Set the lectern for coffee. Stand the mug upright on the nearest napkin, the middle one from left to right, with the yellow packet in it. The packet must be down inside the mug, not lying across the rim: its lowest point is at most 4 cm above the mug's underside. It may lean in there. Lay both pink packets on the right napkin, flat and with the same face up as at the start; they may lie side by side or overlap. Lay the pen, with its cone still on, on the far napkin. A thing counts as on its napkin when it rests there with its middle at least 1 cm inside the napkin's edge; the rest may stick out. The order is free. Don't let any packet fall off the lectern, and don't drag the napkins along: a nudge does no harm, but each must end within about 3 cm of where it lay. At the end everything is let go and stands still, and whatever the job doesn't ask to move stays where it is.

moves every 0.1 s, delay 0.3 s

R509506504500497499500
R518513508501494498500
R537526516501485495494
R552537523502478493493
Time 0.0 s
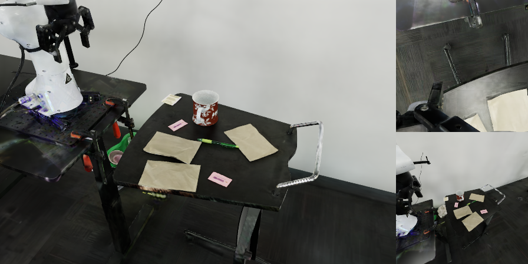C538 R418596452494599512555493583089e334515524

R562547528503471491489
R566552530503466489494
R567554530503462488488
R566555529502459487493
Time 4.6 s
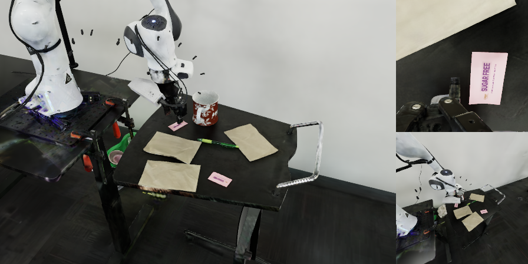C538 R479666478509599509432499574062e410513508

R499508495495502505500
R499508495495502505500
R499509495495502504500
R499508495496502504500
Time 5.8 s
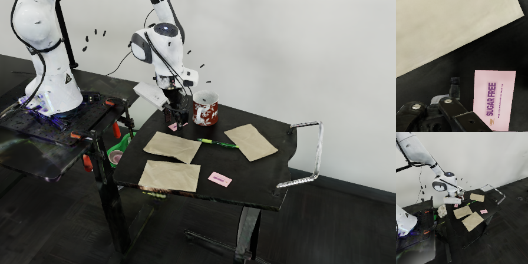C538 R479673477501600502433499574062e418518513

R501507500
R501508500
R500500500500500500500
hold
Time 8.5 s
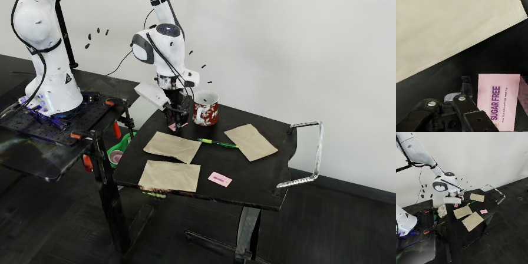C538 R479674476499600500434500575045e419519514

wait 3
R500500499500500500460
R499501499500500500460
R499501499500500500460
R499501499500500500468
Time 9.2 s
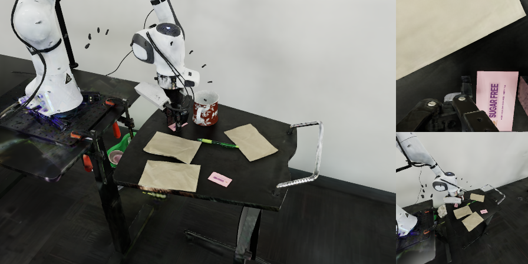C538 R479674476500600500434499575044e419519513

R499501499500500500468
R499501499500500500468
hold
hold
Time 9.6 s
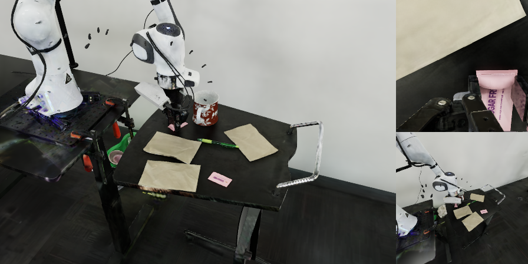C538 R479674476500600500434499575033e419519513

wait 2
R499492497500501500490
R499483495500502500490
R495474477500507500490
R492467463500512500490
R487468445501518499490
R484473434501522499490
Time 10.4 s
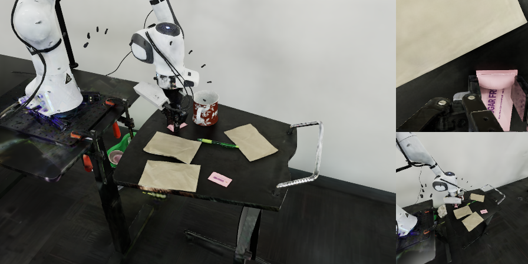C538 R478673474499600500435500576033e418518512

R483481427501525499490
R484488423501527500490
R488495422500527500490
R491501421500526500490
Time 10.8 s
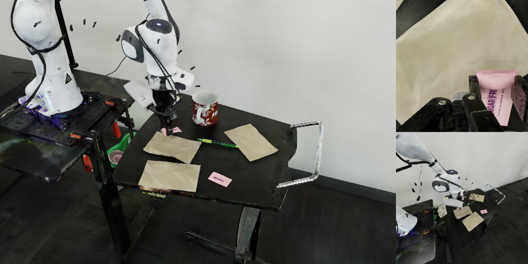C538 R473665457499600500449500586033e413515507

R495511428499522501490
R498519436499519501490
R505527453499513501490
R509532468499509501490
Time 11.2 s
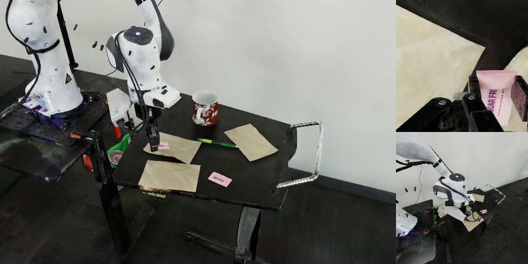C538 R465662434501600502473499596033e413515499

R512531482499504501490
R514527490
R515519494
R515512494
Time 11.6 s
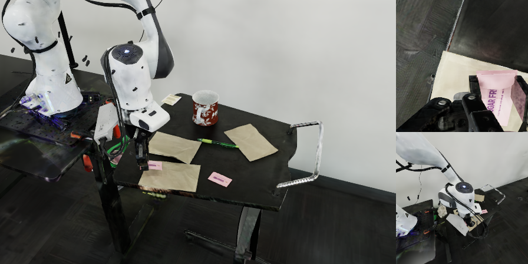C538 R462666421500600501489499599033e419520494

R514507494
R513505493
R512505494
R512505494
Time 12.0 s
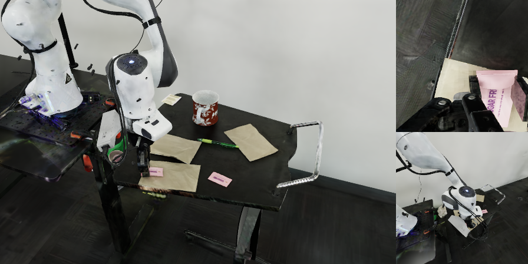C538 R462671420498600502490498600033e424524493

R510505495
R506505496
R503504497
R501502498
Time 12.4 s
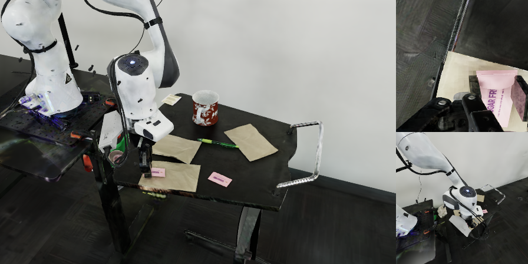C538 R464671420499600502490498599033e424524492

hold
R499498500
R499498501
R499498501
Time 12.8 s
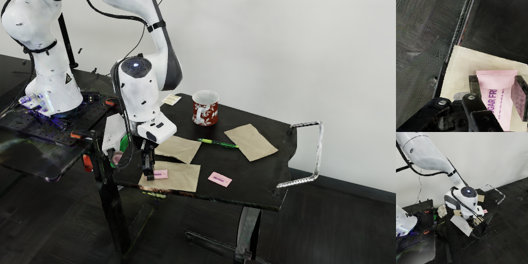C538 R465673419499600500489500599033e426526492

R500498502
R500498502
R500498502
R500498502
R500498502
R500498502
R500498502
R499498502
R499499502
R498500502
R498500502
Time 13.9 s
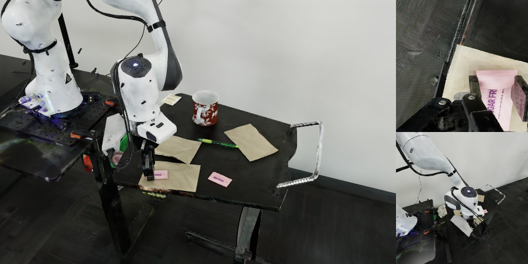C538 R466673418500600500489500599033e426526492

R498500502
hold
hold
hold
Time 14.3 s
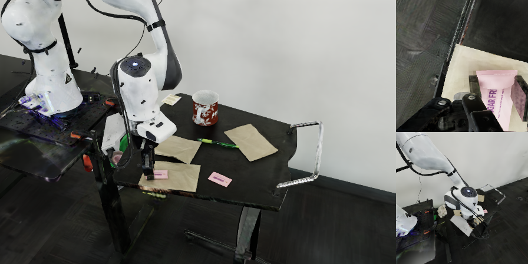C538 R465672419500600500489500599033e426526492

hold
R500500500500500501515
R500500500500500501515
R500500500500500501515
R500500500500500501508
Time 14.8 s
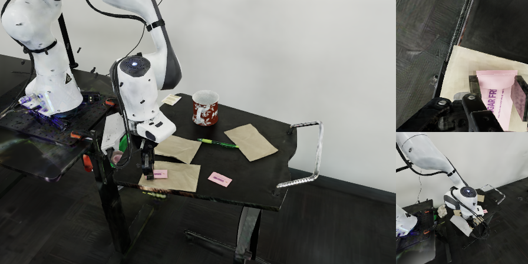C538 R465672419500600500489500599033e425526492

hold
hold
hold
hold
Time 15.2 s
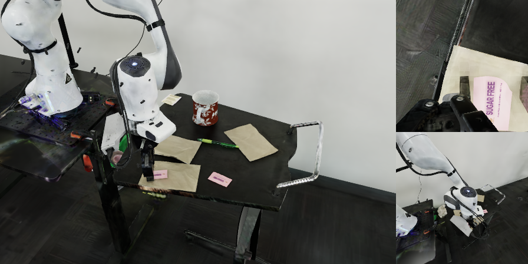C538 R465672419500600500489500599048e425526492

hold
hold
hold
R502491499500502500500
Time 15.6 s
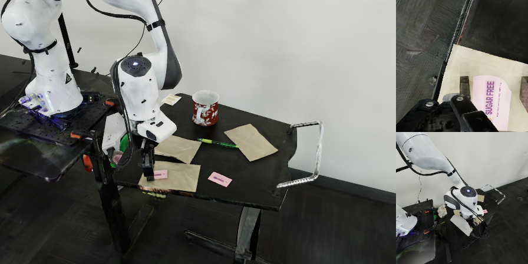C538 R465672419500600500489500599048e426526492

R504482499
R524474497500509500506
R543468497501514499506
R566472495500522499513
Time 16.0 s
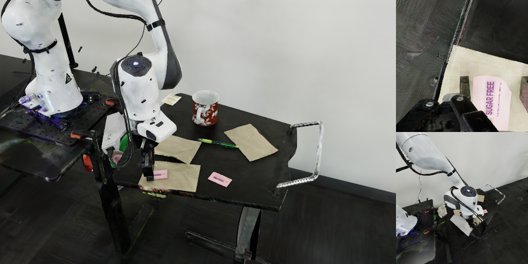C538 R465672419499600500490500599048e425525493

R579478493500527499507
R586490490499531501510
R588503486499533502500
R582517484499530503505
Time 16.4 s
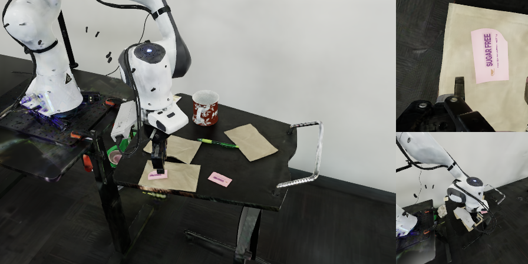C538 R477663419501600501506499600059e425525495

R578529484499527503500
R563539487499521502500
R551545489500516501500
R533544491501510500500
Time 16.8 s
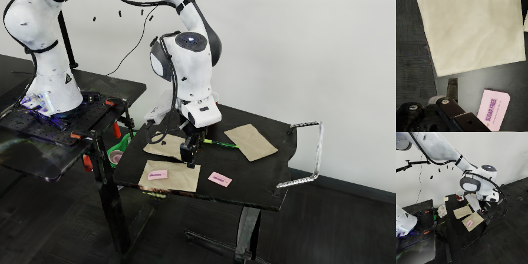C538 R501658418501600501537499593066e433533497

R521540493502506499500
R513533495503504499500
R510527497503502498500
R510520499503501498500
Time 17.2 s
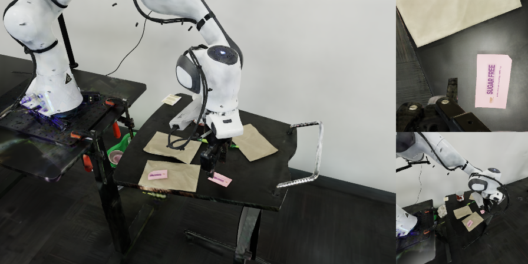C538 R513666416498600498551503586066e442545496

R510515501503501498500
R509512501503501497500
R509511502503501497500
R508511502503500498500
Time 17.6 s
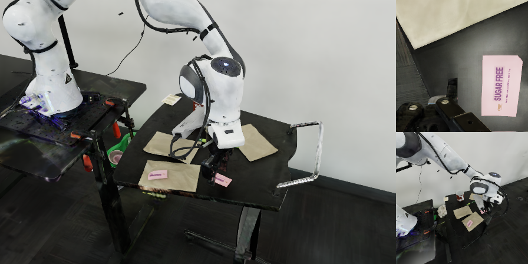C538 R514671415498600498552503585066e444549494

R507512502503500498500
R506511501
R504508500
R502504500
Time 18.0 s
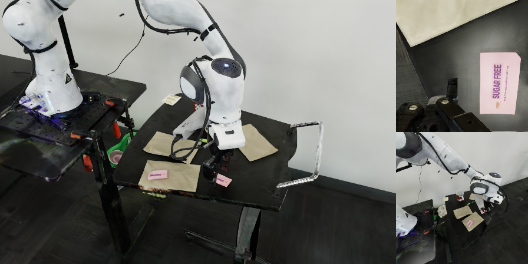C538 R515672415499600499553502585066e444550493

hold
hold
R499498501
R499498501
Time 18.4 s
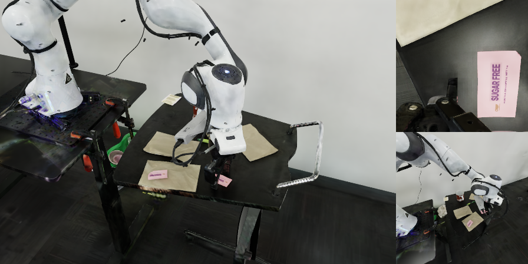C538 R516675415500600501554500584066e445552492

R498499501
R498499501
R498499501
R498499501
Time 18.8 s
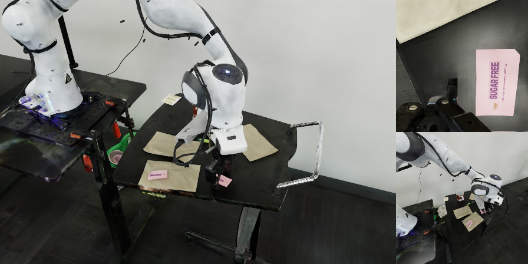C538 R516675415500600501553499585066e445552492

R498499501
R498499501
R498499501
R498499501
R498499501
R498499501
R498499501
R499498501
R499498500
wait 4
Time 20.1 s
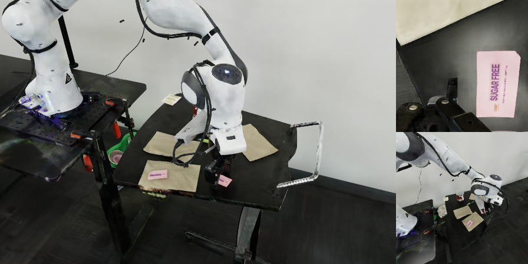C538 R516675415500600501553499585066e445552492

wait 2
R501500500499500500481
R501500500499500500481
R501500500499500500483
R500500500499500500494
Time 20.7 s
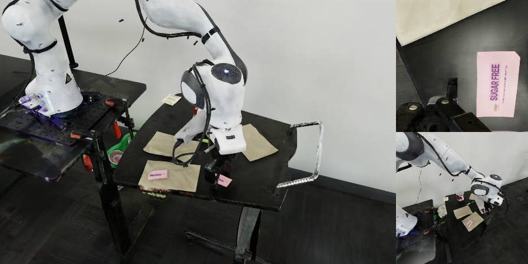C538 R516674415500600501553499585066e445552492

hold
hold
R500500498
R500500498
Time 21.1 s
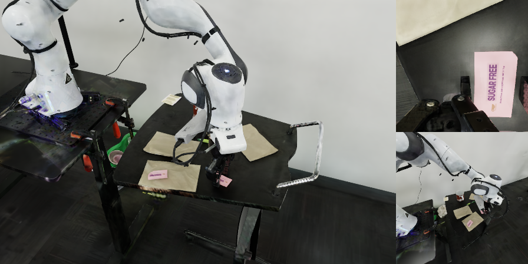C538 R516674415500600501553499585047e445552492

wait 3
R500500500500500500460
R500500500500500500460
R500500500500500500460
R500501500500500500467
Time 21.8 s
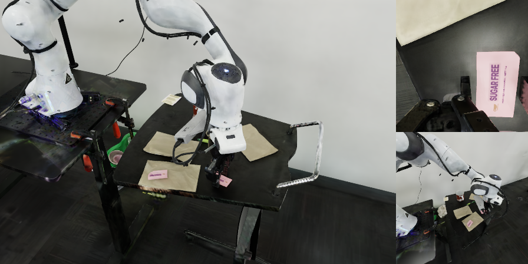C538 R516674415500600500553500585045e445552492

R500501500500500500468
R500501500500500500468
hold
hold
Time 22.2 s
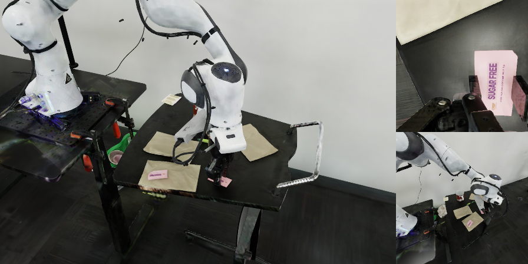C538 R516674415500600500553500585033e445551492

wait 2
R497491500
R493480500
R472472502500497500490
R451466505500495500490
R435475508501493500490
R427485512501493500490
R438501513502494500490
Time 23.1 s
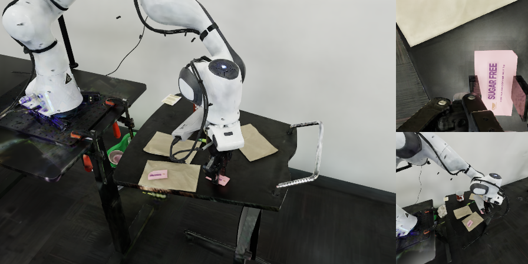C538 R513671414500600500552500585033e443548493

R453512512501495500490
R474514509500496500490
R491514506500497499490
R501508503
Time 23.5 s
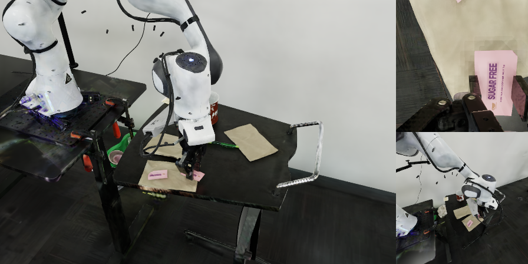C538 R496668415500600500548500588033e437537494

R505503500
R506500497
R506498496
R506498496
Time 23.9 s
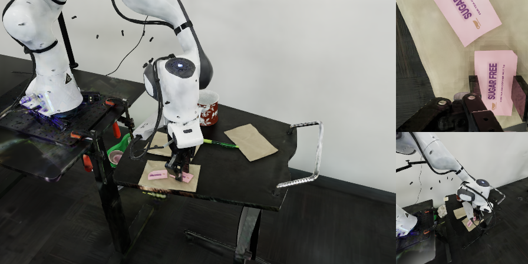C538 R488673418498600500546501589033e436536495

R506498496
R506498496
R505498497
R505498498
R504499499
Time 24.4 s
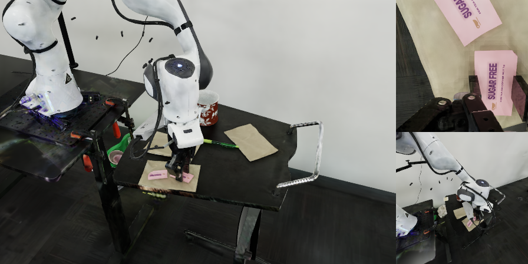C538 R489673418498600500545501589033e436536495

R503499500
hold
hold
hold
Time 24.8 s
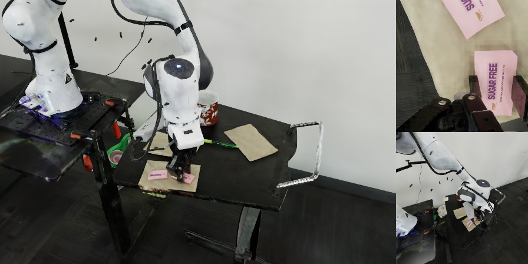C538 R490673417500600500545500589033e435536494

hold
hold
hold
hold
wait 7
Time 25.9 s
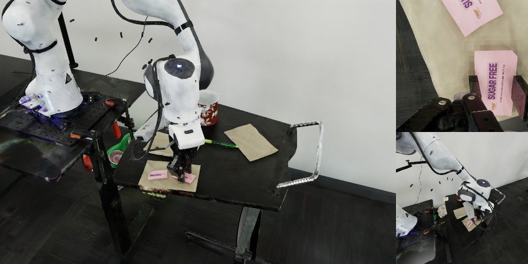C538 R490673417500600500545500589033e435536494

R499500500500500500515
R499500500500500500515
R499500500500500500515
R499500500500500500508
hold
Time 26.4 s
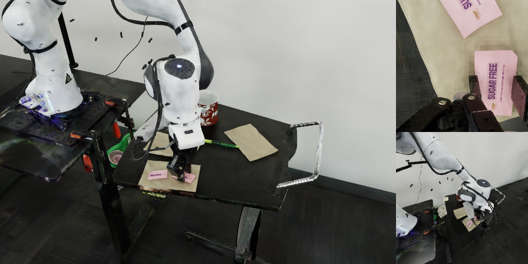C538 R490673417500600501545500589036e435536494

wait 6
R501489502
R503479505
R516467523500498500500
R528458541500496501500
R541459561499494501493
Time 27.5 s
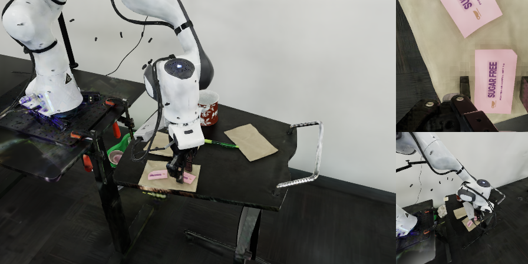C538 R490672417500600501545499589048e435535494

R547465574499494501493
R547479576498494502495
R543491572498495502500
R534508556498496503500
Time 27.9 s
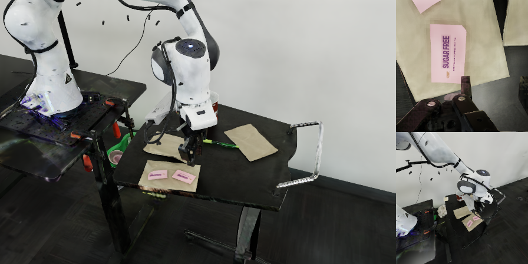C538 R500662428502600502541497591043e432531499

R528520541498497502500
R518525519497499502500
R511528503496500502500
R508522495496501501500
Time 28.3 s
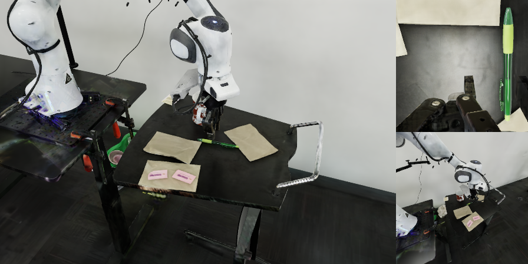C538 R512659451502600503534496594040e431529507

R509515493496501500500
R510509493497502499500
R511505494497502499500
R510504495497502499500
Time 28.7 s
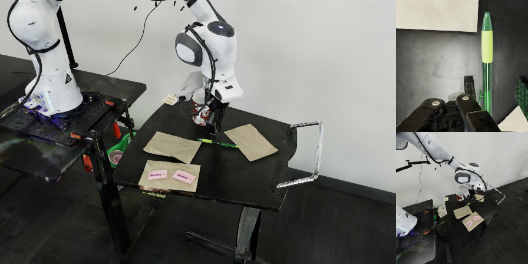C538 R513665455499600503533497595040e434531509

R510504496497502499500
R508505497
R505505497
R502503497
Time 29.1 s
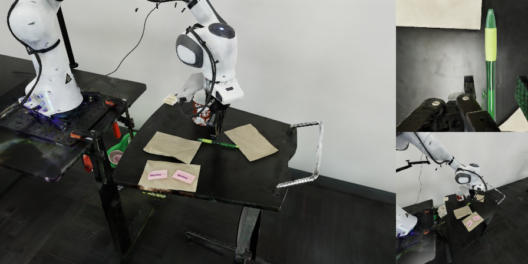C538 R514665455499600503533498594040e434532509

R500501498
R499499498
R499498500
R499498500
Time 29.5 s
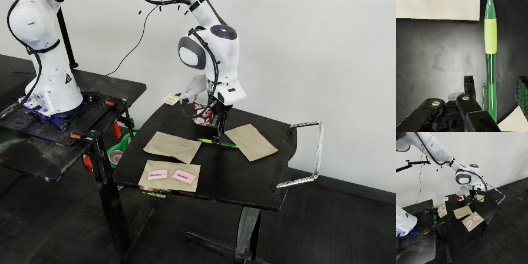C538 R516667454500600501535500594040e436534509

R499498501
R499498501
R499498502
R499498502
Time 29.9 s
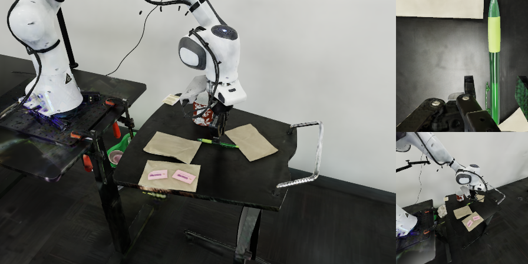C538 R516667454500600500534500594040e436534509

R499498502
R499498502
R499498502
R499498502
R498499501
R498499501
R497500501
R497500501
R497500501
R498509501501497500500
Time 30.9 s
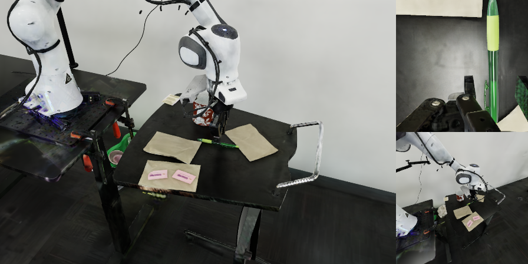C538 R517667454500600500534500594040e436534509

R499518501501495500500
R500522501500494500500
R501523498499494500500
R503519495499495499500
R503514494498496499500
R504510493498497499500
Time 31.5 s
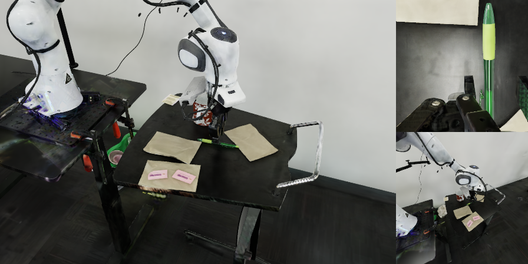C538 R516669455499600502532499595040e436534508

R505507494499497499500
R505507494
R505507494
R505507495499498499460
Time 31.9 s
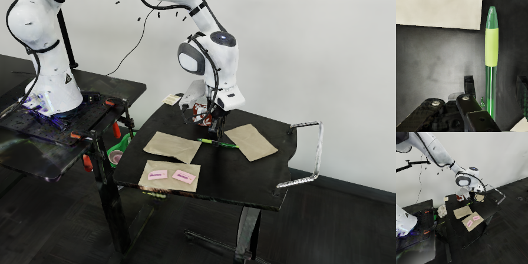C538 R515672456499600501531499595040e437536507

R505506497499499499460
R505504499500500499463
R504502500500501499474
R503500500500501500484
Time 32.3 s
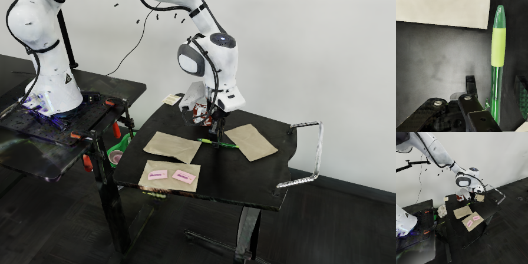C538 R515673454499600500528500596033e437536507

R501499500500500500492
R500499500500500500492
R499499501500500500492
R498499501
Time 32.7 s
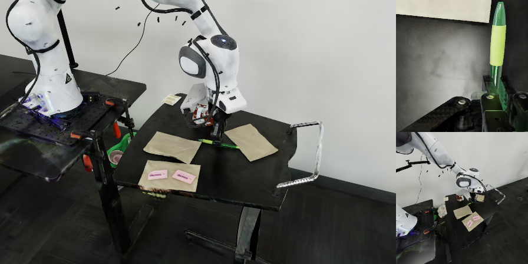C538 R516674454500600500528500596009e438537507

R498499501
R498499501
R498499501
R502488501500501500492
R505478501
R527470504500503500492
R547465507501505501492
R561475509501507502492
R568490507499507503492
